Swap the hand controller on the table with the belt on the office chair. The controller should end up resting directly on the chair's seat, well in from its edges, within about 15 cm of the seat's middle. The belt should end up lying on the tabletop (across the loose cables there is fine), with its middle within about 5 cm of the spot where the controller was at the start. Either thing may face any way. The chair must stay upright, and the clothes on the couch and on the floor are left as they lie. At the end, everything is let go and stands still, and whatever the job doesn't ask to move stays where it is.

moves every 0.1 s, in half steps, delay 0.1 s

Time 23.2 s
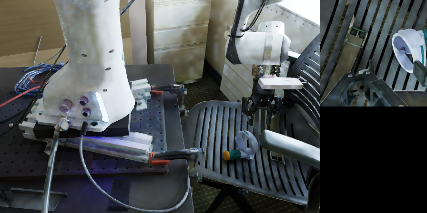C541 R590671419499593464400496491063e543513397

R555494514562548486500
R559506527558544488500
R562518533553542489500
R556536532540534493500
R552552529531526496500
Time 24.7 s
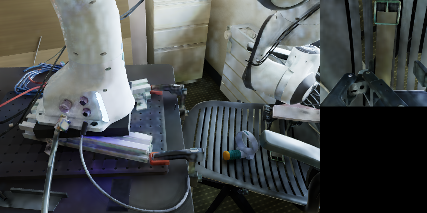C541 R609679423507599509403505525063e548527376

hold
hold
hold
hold
hold
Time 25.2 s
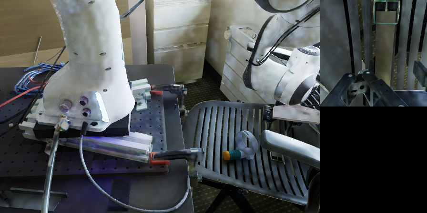C541 R609679423507599510403504525063e548527375

hold
hold
hold
R506514506
R511528512
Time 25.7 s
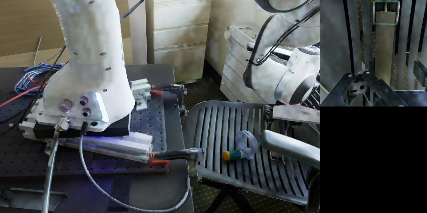C541 R609679423506599510403504525063e548528375

R518552524
R524570532501500498500
R524576532
R523576527
R521566519
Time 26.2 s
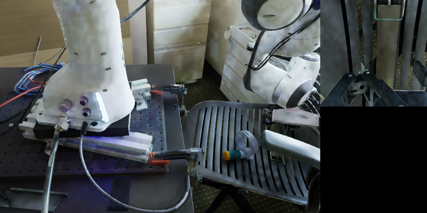C541 R611687426505599510403502525063e546537377

R518558512
R518546509
R514536507
R512526508501500496460e486530525
R510518507499500497460e491520525
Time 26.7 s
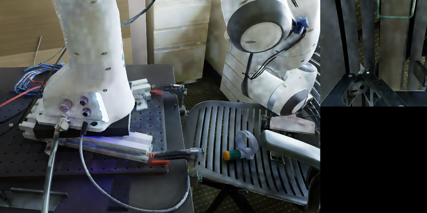C541 R612696428505599511403503526061e543547379

R508510505499498497460
R511506502499498494460
R508504498498498496460
R505506496498498496466
R504506498498498496466
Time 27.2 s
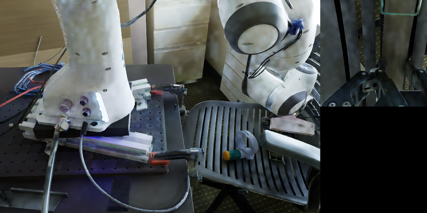C541 R613697429505599512403502526035e543549381

R504506498498498496466
R504506498
R504506498
R504506498
R504506498
R504506498
R504506498
R504506498
R504506498
R504506498
R504506498
R504506498
R499486497
R494468494
R481444492
R467422493
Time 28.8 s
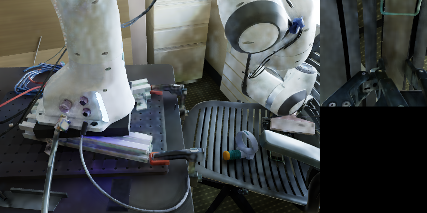C541 R613696429506599511403503524035e543547382

R436388489
R407360485
R384330480493502503490
R372308474490500508490
R369292467485496509490
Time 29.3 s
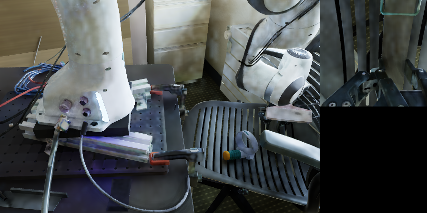C541 R606682430508599512403505523035e546528382

R370280465483494511490e454240513
R368280469479492510490
R362284474476492511490
R350296485475490512490
R341306502474490514490
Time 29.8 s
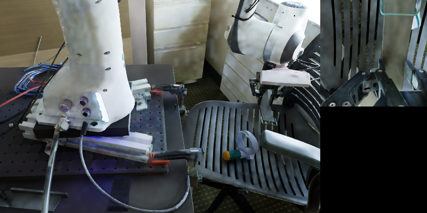C541 R590649429503600503401502515035e541492385

R336318510472488513490
R335324514472488510490
R335336514471486507490
R335344514471486507490
R328368514471486507490
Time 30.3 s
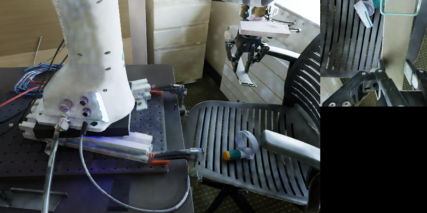C541 R564621436494599489400494505035e523465388

R324390514471486505490
R318420515472484503490
R317442517472484503490
R318458520473486501490
R324464521473488501490
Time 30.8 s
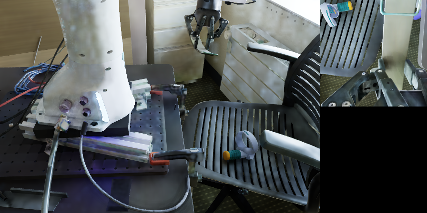C541 R530607445488595473401486494035e505453394

R326470518477490499490
R328472512481492497490
R327478502487496494490
R328484493491500492490
R331486485494502491490
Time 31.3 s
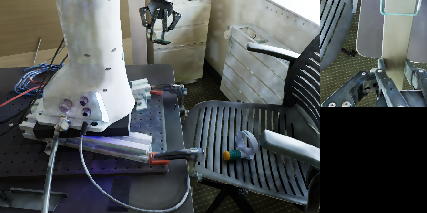C541 R493604452485591461403479487035e497452402

R333490482496502488490
R335492483499502487490
R334496487503504488490
R332498486505504489490
R331500485507504490490
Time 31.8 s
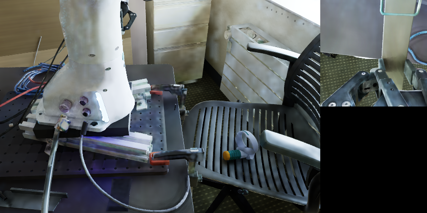C541 R457603451486590458403478486035e488451407

R328502481507502493490
R327504480508502495490
R326506477509500497490
R326508475510500499490
R342512471513498502490
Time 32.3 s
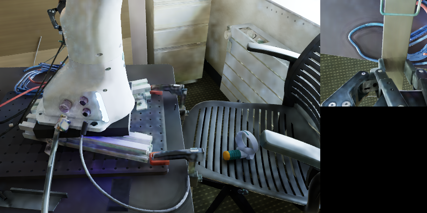C541 R423603447488591461404480483035e480453414

R356516468516496501490
R387518472516496501490
R411520475516496501490
R439518484513496499490
R458514492513498499490
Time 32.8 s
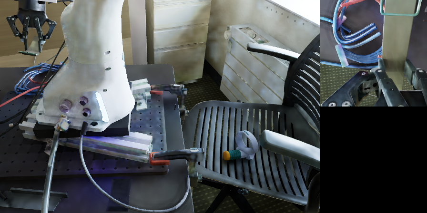C541 R397606439487593466405478477035e471456421

R478508500508500498490
R492504509508502498490
R501502513507504497490
R503502514507504497490
R502502511507504497490
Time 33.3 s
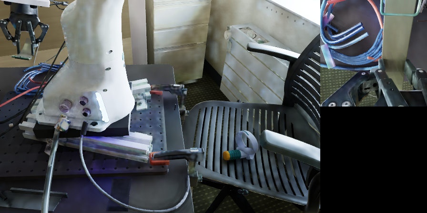C541 R393607438486593467406477475035e469457422

R501500510507504497490
R501500506505502496490
hold
hold
hold
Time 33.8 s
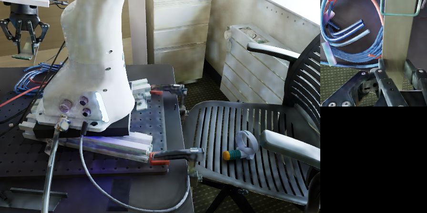C541 R393607439487594469405479475035e469457423

hold
hold
hold
R497504483504498501490
R491512466508494503490
R486520438511492505490
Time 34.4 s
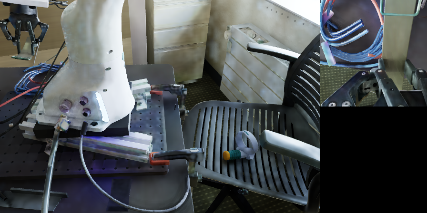C541 R393608438487595470405479475035e468457423

R484526418514490504490
R489526419512490503490
R493524426511492502490
R501522448509494501490
R507524464506498499490
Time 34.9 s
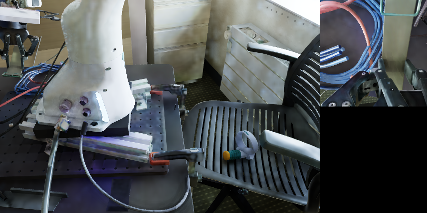C541 R388613425485596475408477468035e460458423

R510524473
R510522478
R506518483501500498514
R507512486500500500514
R505508489500500500514
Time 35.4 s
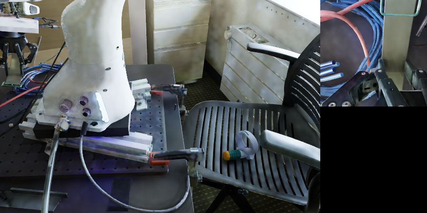C541 R388616421486596478408479467038e454458423

R507506490498500499508
R509506489
R509506489
R509506489
R509504489
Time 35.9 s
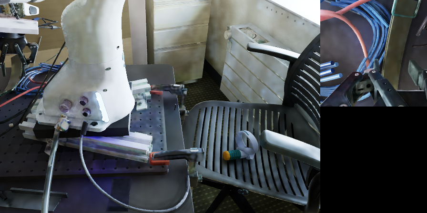C541 R388617421486596478408479466049e453458423

R505504492
R502502494
hold
hold
hold
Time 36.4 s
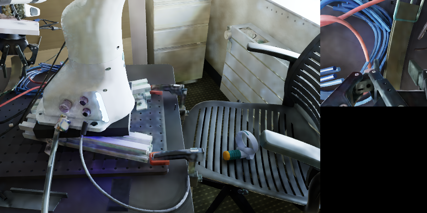C541 R389617420486596477408479467049e454458423

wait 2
R503482507
R507462514
R522440529493506500500
R541426543486510496500
R564410556477514495500
R578400560470516495500
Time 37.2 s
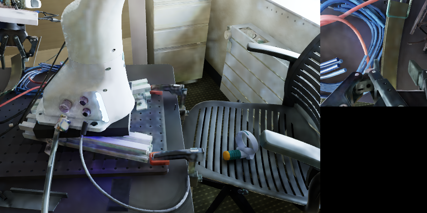C541 R390610423484595473407477473049e464456421

R581388555469518496500
R580378550468518498500
R569386538471514500500
R557398530474510500500
R536422519479506503500
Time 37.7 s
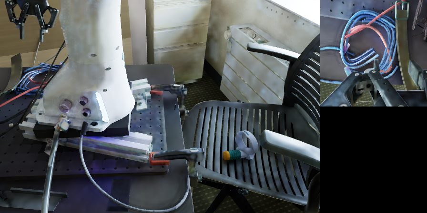C541 R406591433484589458403478491049e485451410

R518436512483504503500
R501454506488500507500
R493466503493498507500
R489474502495498508500
R487478501496498507500
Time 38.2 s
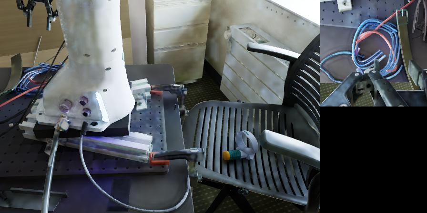C541 R411585435484587453402479496049e490451405

R489478502496498507500
R489478502496498507500
R492482505497496508500
R497488505499496504500
R501494503
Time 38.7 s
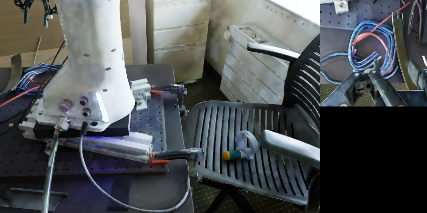C541 R409582435482585451403477496049e491450404

hold
hold
hold
hold
hold
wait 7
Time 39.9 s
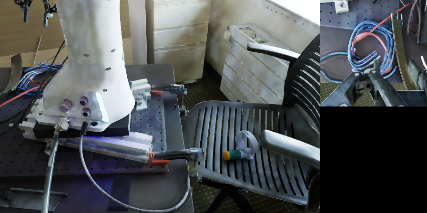C541 R409582435481585451403476495049e491450404

hold
hold
hold
hold
hold
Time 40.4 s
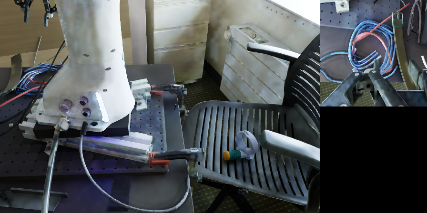C541 R410582435482585451403476495049e490450404

hold
hold
hold
hold
hold
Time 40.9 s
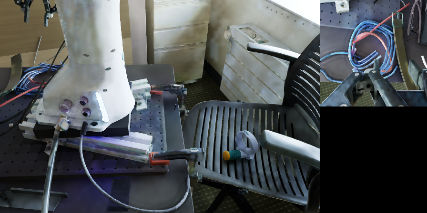C541 R410582435482585451403476495049e490450404

done
